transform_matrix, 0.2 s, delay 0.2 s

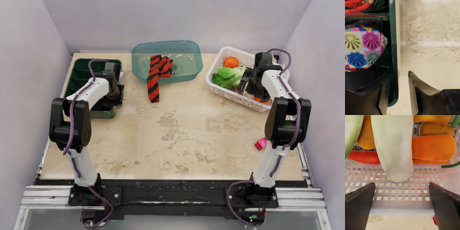R 433 -350 94, 36 -18 -92, -42 -91 1, 86. L 392 271 65, 32 11 -94, -3 -99 -12, 28. Camera -154 6 977, 48 0 -88, 1 -100 0
right matrix: 0.831 -0.424 0.359 0.433 -0.385 -0.905 -0.178 -0.350 0.401 0.010 -0.916 0.094; gripper: 0.086
left matrix: 0.946 -0.031 0.323 0.392 -0.069 -0.992 0.108 0.271 0.317 -0.124 -0.940 0.065; gripper: 0.028

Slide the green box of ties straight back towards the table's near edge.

right matrix: 0.832 -0.424 0.357 0.433 -0.387 -0.906 -0.174 -0.350 0.397 0.007 -0.918 0.094; gripper: 0.085
left matrix: 0.946 -0.033 0.322 0.392 -0.071 -0.992 0.107 0.271 0.316 -0.124 -0.941 0.065; gripper: 0.024
